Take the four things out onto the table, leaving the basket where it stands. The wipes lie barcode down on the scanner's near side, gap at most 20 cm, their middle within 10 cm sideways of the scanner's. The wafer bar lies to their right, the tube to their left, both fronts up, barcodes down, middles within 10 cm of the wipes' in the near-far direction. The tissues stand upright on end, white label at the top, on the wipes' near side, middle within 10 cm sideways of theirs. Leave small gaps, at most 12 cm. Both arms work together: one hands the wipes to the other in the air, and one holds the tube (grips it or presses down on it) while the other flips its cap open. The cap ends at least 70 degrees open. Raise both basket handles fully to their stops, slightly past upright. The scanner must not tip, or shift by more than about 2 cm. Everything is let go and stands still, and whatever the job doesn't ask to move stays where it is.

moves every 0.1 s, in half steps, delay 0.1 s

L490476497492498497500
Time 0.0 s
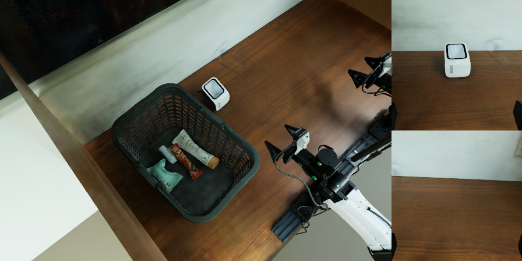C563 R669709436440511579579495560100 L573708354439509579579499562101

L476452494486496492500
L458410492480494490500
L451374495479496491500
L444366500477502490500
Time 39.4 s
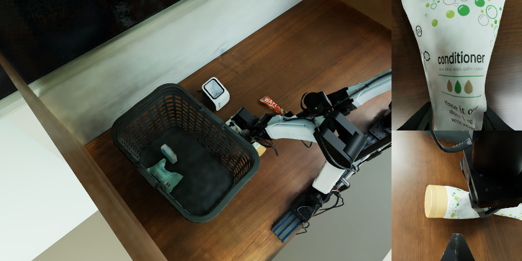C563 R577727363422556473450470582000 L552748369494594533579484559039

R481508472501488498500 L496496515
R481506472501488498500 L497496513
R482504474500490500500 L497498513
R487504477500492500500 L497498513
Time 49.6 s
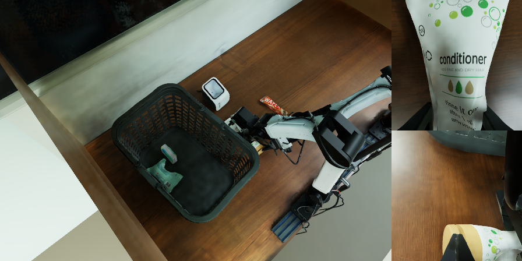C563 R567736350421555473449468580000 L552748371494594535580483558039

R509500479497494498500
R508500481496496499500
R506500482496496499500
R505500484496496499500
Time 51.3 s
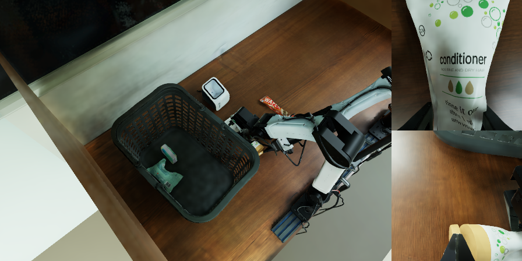C563 R568737349422556472448468579000 L552748371494593535580483558039

R522518482
R518518483
R498500499
R483478499497504510500
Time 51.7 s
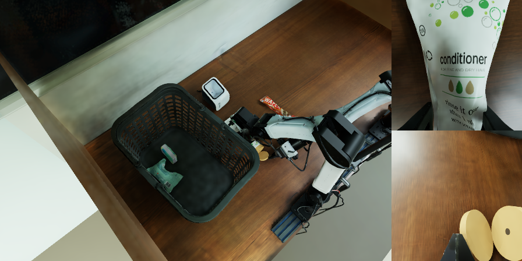C563 R575747345427562470444471578000 L552748371494593535579483559039

R469448488492500519500
R470452487492500517500
R472458484492498517500
R475464480492498517500
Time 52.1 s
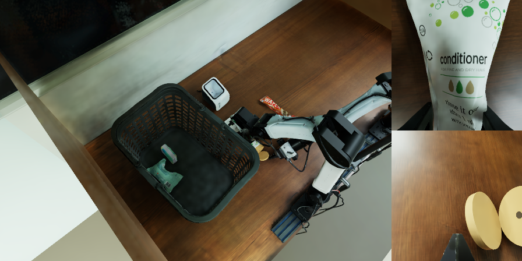C563 R576749346427562472445471578000 L552748371494593535579483559039

R478470480492498514500
R478470483493498512500
R479470484494498511500
R479470484494498511500
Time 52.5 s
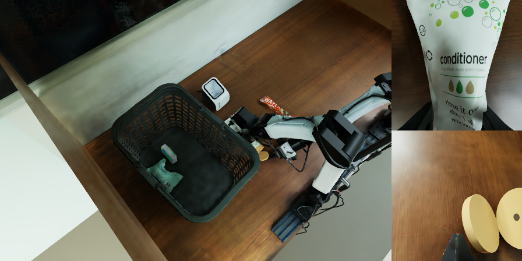C563 R575749346425560472447470579000 L552748371494593535579483559039

R482470484494498511500
R482470484494498511500
R482470484494496511500
R482470484494496508500
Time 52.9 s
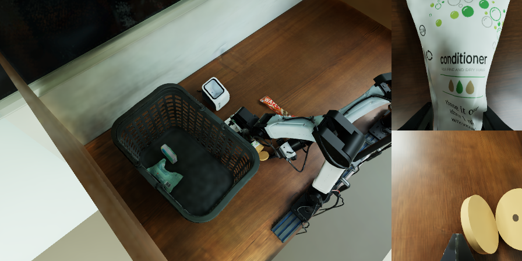C563 R575749347425560472447470579000 L552748371494593535579483559039

R484472485494496508500
R484470485495496506500
R485472486497496508500
R484472488497498508500
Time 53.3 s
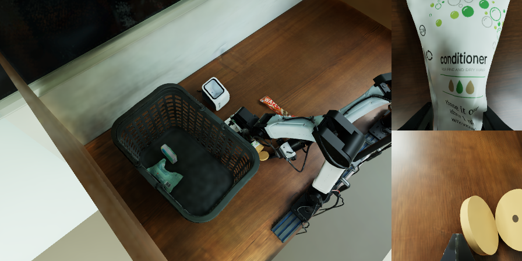C563 R575749346424559472447470580000 L552748371494593535579483559039

R485474491497498508500
R488476493498498506500
R490480497
R493484499
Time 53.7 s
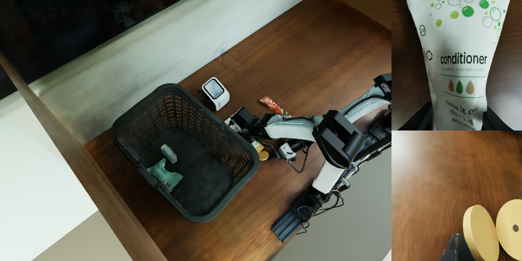C563 R574748345424558471447470579000 L552748371494593535579483559039

R494486501
R496490502
R496490502
R498490503
R498492503
R498492503
R499492502
R499492502
R499492502
R499492502
R499492502
R500492500
R500492500
R500492500
R499492502
R499494502
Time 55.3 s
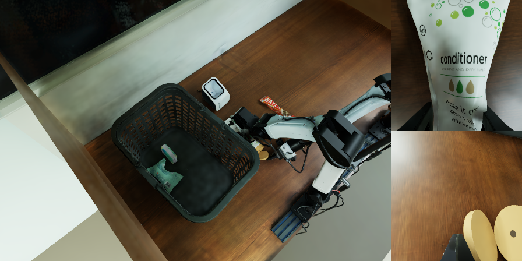C563 R573747344424557470447470579000 L552748371494593535579483559039

hold
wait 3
R511496486
R521490473
R524476473
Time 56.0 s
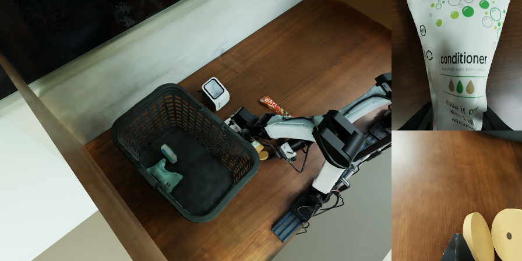C563 R573745344423556470447469579000 L552748371494593535579483559039

R527472478
R517476501499504494500
R507476518501504493500
R494490531501504493500
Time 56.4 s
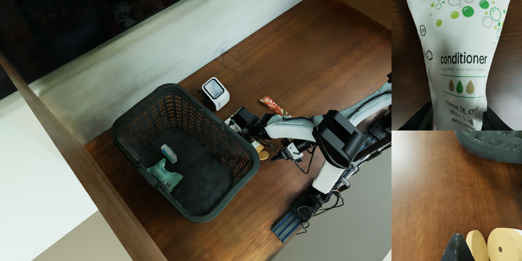C563 R574736340422555469446468578000 L552748371494593535579483559039

R478492538
R468502544
R472516539
R487540520
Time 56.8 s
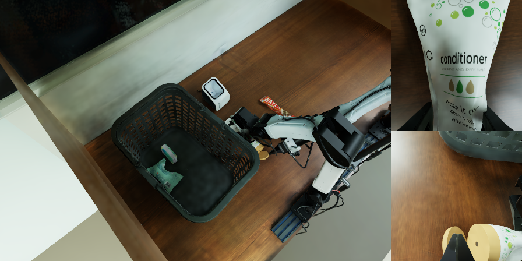C563 R571733346422555472449468580000 L552748371494593535579483559039

R495560506498496493500
R504574495499496492500
R513586493500498487500
R516580495501498486500
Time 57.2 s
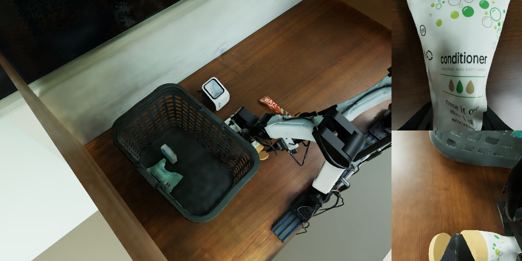C563 R569732347420552471449467580000 L552748371494593535579483559039

R521582493501498486500
R522584494501500486500
R525592494502500484500
R531598493502500481500
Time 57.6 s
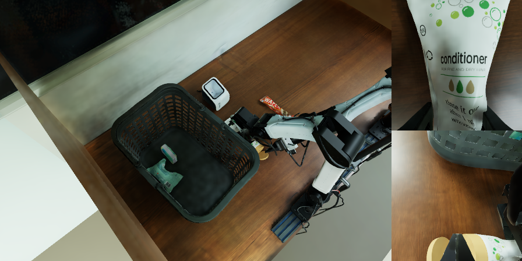C563 R568732347419550470450466580000 L552748371494593535579483559039

R533602493503500480500
R535604494503500480500
R534600496502500481500
R531594499502500481500
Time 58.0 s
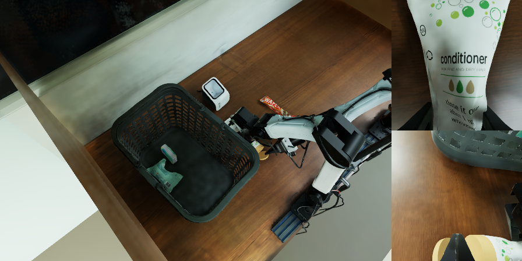C563 R568734345419549469450466579000 L552748371494593535579483559039

R531590499503500480500
R530586501503500480500
R530586501502500481500
R530586501502500481500
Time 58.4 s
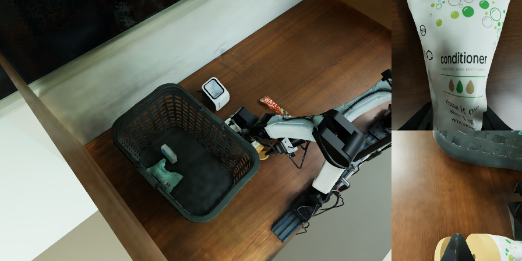C563 R569736345419550469449466579000 L552748371494593535579483559039

R526574500501500483500
R517542498501500488500
R510520500499500494500
R507514501
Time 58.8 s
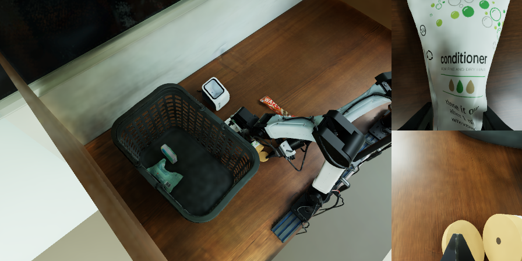C563 R571744345422555470447469579000 L552748371494593535579483559039

R507514501
R504510501
R504510501
R502506501
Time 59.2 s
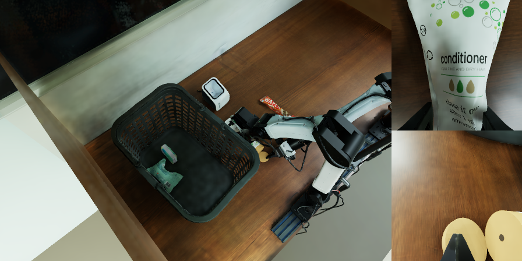C563 R572745345423556470447470579000 L552748371494593535579483559039

R502506501
hold
hold
hold
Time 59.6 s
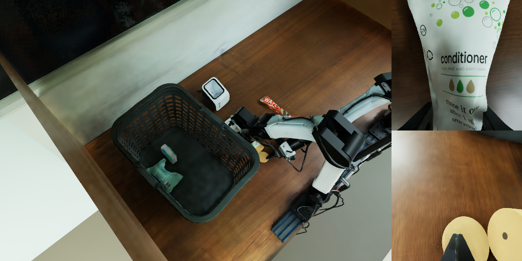C563 R572746345423556470447470579000 L552748370494594535579483559039

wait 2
L499498502499500502520
L499498502499500502520
L499498502500500500512
R497492500
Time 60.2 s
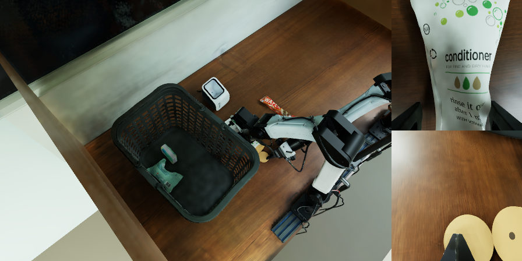C563 R573747345423557470447470579000 L552749370494594534579484559057

R496490499
R496490499
R511456506 L499476494
R526424512499502502500 L501456486
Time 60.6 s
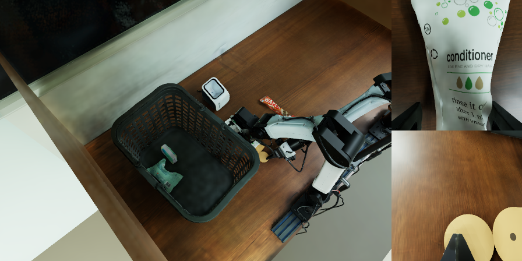C563 R573747345424557470447470579000 L552749370494594534579484559057

R541392522486504502514 L500414480502500504500
R538362527474508508509 L488374480509498512500
R524364531464510510516 L472360494512498520500
R516388538462510506509 L467370500511498521500
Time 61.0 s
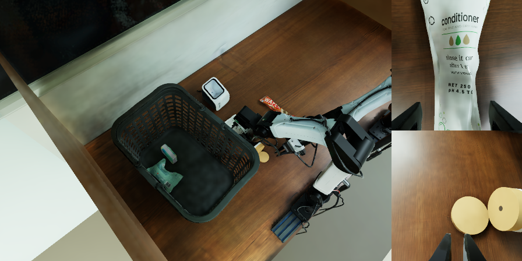C563 R581738348426560469447476581012 L555739365498595530579483559057

R515416539463510502505 L473386499507498521500
R513438523470506502500 L480418497505498516500
R510434523472504504510 L477412497505498519500
R509430527471504505510 L476404494504496518500
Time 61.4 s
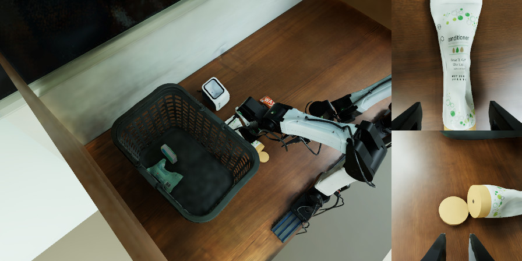C563 R584730354425556466453490587021 L553725365492594532580487559057

R508422539468506505505 L472388496504496521500
R505430529474504508500 L473406499507496521500
R508432526472502506510 L474408498507496521506
R511434529472502504510 L478406493504496518506
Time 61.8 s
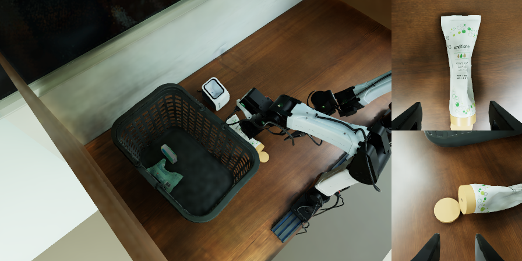C563 R585725360424553463457501590030 L551713365486594533580491559059

R511428539469504504505 L474390495505496519500
R505432529475502509500 L475408496507496521500
R508434526475502509510 L476412492505496519500
R511436529475502506510 L477410484504496518500
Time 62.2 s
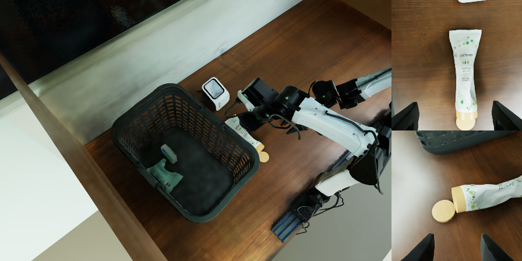C563 R586721366423550459460513591040 L548702365480592533580495560063

R509428540472504506505 L468394485506496522500
R507430531477502507500 L473418489505496516500
R509432530475502509509 L469426484503496515500
R510432533474502508509 L464428477502494514500
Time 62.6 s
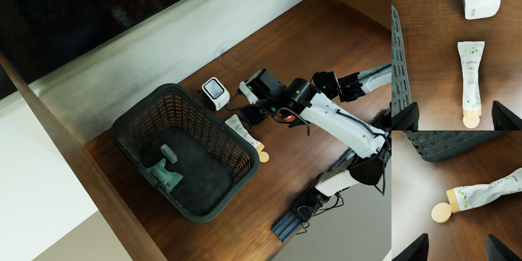C563 R587718372423547457465524590049 L545688364473590535580500560063

R512428543472504506505 L456420476502494517500
R514420551468504505510 L448422470501494518505
R515416555462504506510 L441430462499494517505
R511420539470502509505 L455454467499496512500
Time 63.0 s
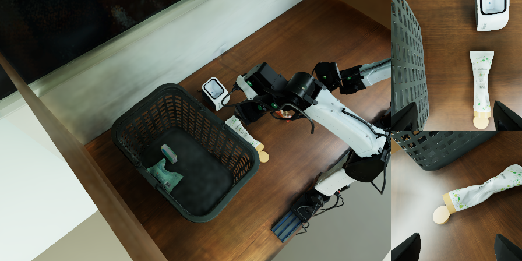C563 R589714380421543455471538588062 L538677360466587536578504563066

R511414541470502509510 L451464465499496512500
R512408547467502510510 L447468461500496510500
R513398565463506509514 L436472453500496510500
R513390568460506509509 L436478453501498508500
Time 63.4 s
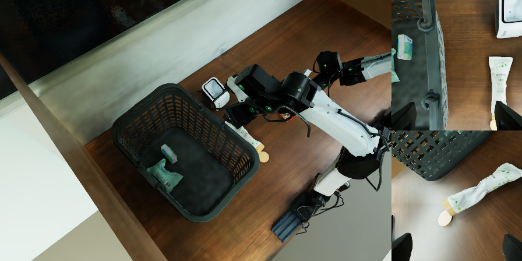C563 R591710389420537453477554581076 L528672354460586532574510566067

R511382567461506511513 L438488457501500506500
R511378567462504513510 L438494459501500506500
R513380565463504512513 L439502461501500506505
R515384565463504512508 L439508461501502506505
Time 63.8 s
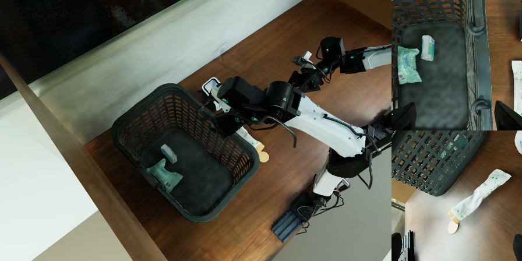C563 R593703402417529452486571569093 L517672345456585529571513569068

R517386566464504510506 L439516465501502506500
R518390568465504509500 L439522468499502504500
R517390569465504509500 L444532471
R518398568465502506500 L444538474499502502500
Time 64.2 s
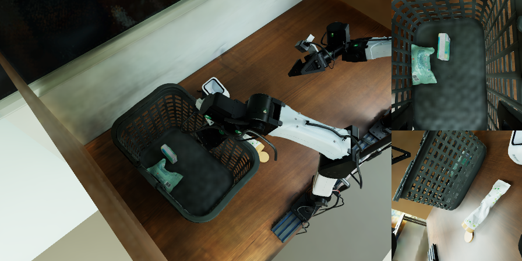C563 R596694414414520453491584554100 L506678339455585526570515570072

R518406568466502504500 L450546476497502500500
R517414566468502503500 L454560477497502498500
R516426558470502502500 L457570477495500496505
R514430551475500503500 L461576475495500494505
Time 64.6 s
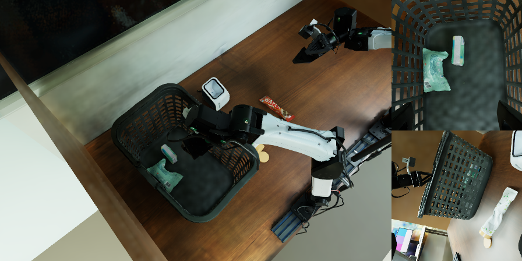C563 R599685426412513455495593537100 L497685335453585525570519569073

R508442532485498503500 L463578476493500492500
R507452518494496505500 L462580473492498494500
R504458505501496508500 L462580473492498494500
R502462507504496508500 L464582472492496494500
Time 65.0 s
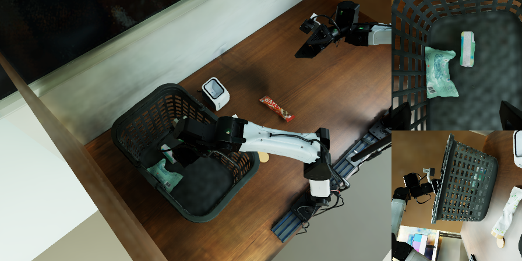C563 R600681430411510455497596526100 L489696332454586523570520569076

R501464508507498508500 L465582470491496495500
R501464508508498509500 L468584470491496495500
R502470507508498509500 L468584470491496495500
R503480502505498506500 L472580471491498495500
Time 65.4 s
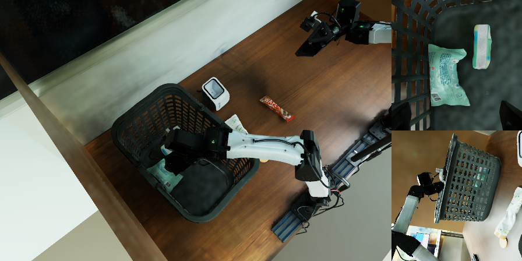C563 R600679431412508454496596526100 L483708329454587519569522569076

R502486501505500504500 L483562477492498494500
R500490500 L487554477494498495500
R500494500 L485546481494498498500
L486544479495496496500
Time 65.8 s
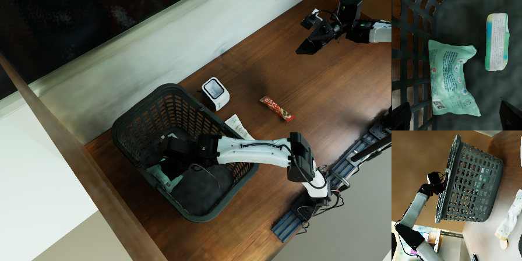C563 R600677431412508454494596528100 L479717327454587516569524568076

L495542481496496495500
L493536482496496495500
L495530484
L492528484
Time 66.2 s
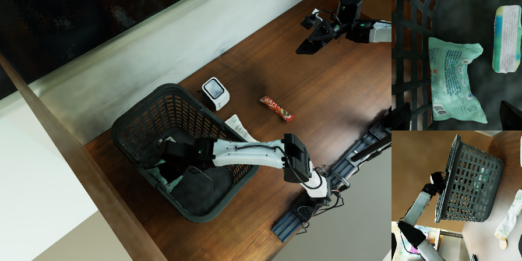C563 R600677431412508454494596528100 L477722326455588515569524568076

L492526484
L492526484497498500500
L492526484
L497528485
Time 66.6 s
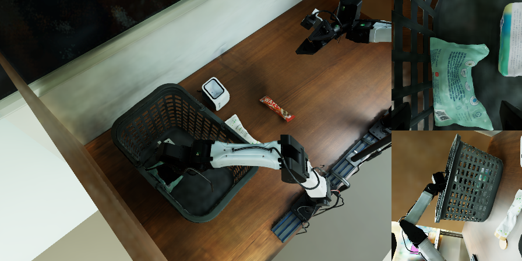C563 R600677431412508454494596528100 L475724326454588515569525568076

L501526486496496495500
L503522487496496495500
L501516488
L503512490
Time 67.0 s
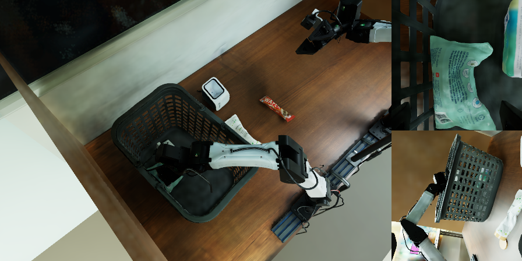C563 R600677431412508454494596528100 L475726325454588513569526568076

L503512490
L502510491
L502510491
L503508492
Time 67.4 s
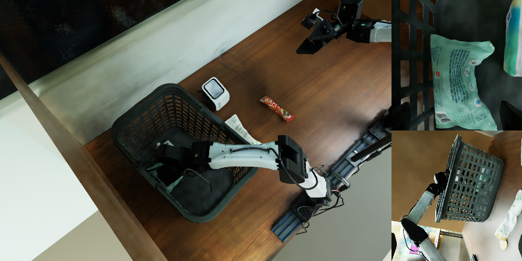C563 R600677431412508454493596529100 L475726324454588513569526568076

L502504494
hold
hold
hold
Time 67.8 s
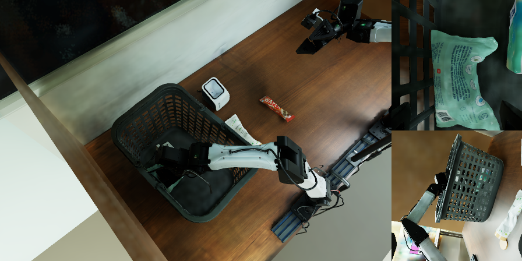C563 R600677431412508454493596529100 L475727324455588512569526568076

hold
L498520506500502500500
L494540508
L494538508
L493542512
L489534517
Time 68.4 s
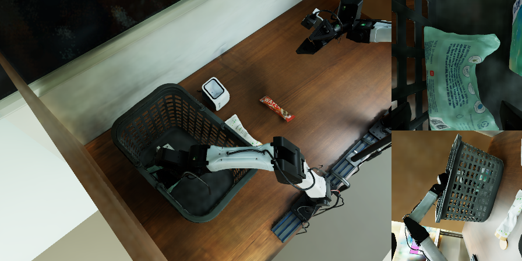C563 R600677431412508454493596529100 L475732324456589512569525568076

L488530519502504501500
L491528515
L491526515
L491524518
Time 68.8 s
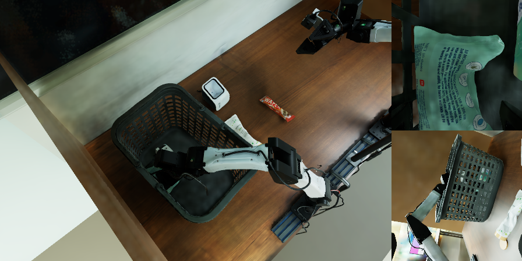C563 R600677431412508454493596529100 L473736324456589512569525568076

L492520517
L492518517
L491518515
L491518515
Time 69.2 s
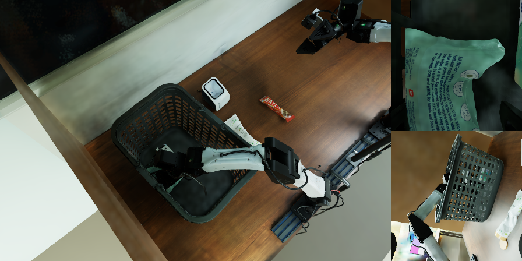C563 R600677431412508454493596529100 L472739325456589513569525568076

L492514514
L493506512
L494502511
L494502511
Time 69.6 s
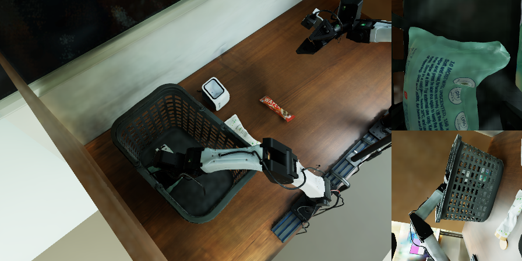C563 R600677431412508454493596529100 L472741326457589513570524567076

L494502511
L494502511
L495502509
L498502506
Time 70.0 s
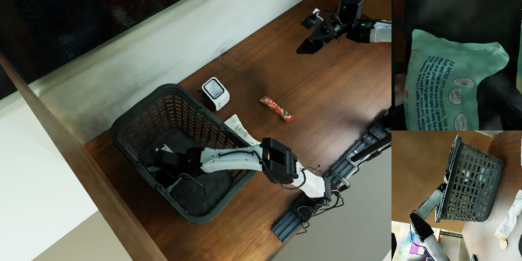C563 R600677431412508454493596529100 L472741326456589513569525568076

L498502506
L499502504
L499502504
L499502504
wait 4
L500502503500500500494
L500502503500500500494
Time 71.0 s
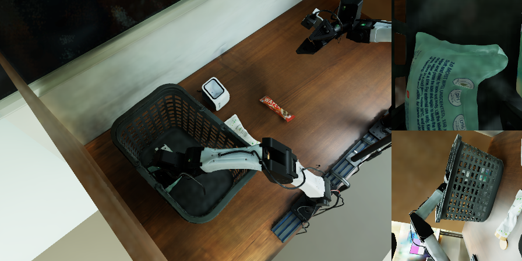C563 R600677431412508454493596529100 L471741326455588513569525568076

L500500500500500500488
L500500497500500500488
L501498496500500500488
L499498494500500500488
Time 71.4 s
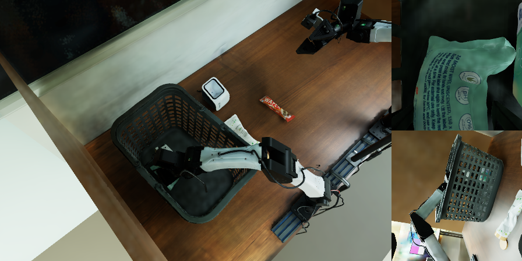C563 R600677431412508454493596529100 L471741327456589513570525567060

L500496497500500500488
L501498498503500500488
L500496500502500501488
L500496500500500500494
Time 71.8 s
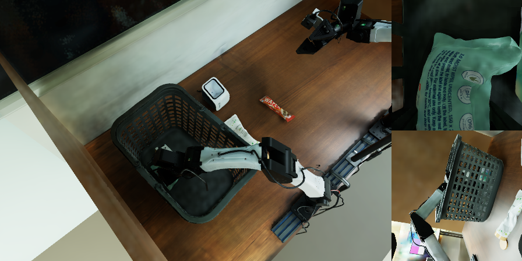C563 R600677431412508454493596529100 L471741327455589512569526567053

L502498501501500498494
L500496500502500501494
L500496500502500501504
hold
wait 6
